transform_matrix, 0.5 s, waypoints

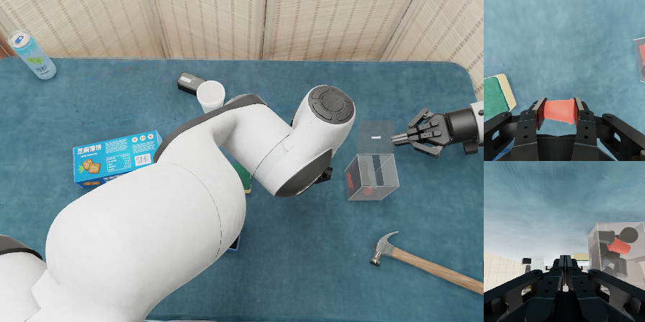R 640 -396 78, -6 87 -49, -100 -7 0, 1. L 524 -135 98, 2 3 -100, -26 -97 -3, 33. Camera 245 -27 865, 38 2 -93, 4 -100 0
right matrix: 0.030 -0.998 -0.063 0.640 -0.490 -0.069 0.869 -0.396 -0.871 0.005 -0.491 0.078; gripper: 0.001
left matrix: 0.965 -0.260 0.021 0.524 -0.261 -0.965 0.025 -0.135 0.014 -0.030 -0.999 0.098; gripper: 0.033

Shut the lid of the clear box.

right matrix: 0.034 -0.998 -0.057 0.646 -0.500 -0.066 0.863 -0.348 -0.865 -0.001 -0.501 0.100; gripper: 0.000
left matrix: 0.975 -0.224 -0.001 0.478 -0.224 -0.975 0.000 -0.082 -0.001 0.000 -1.000 0.140; gripper: 0.000
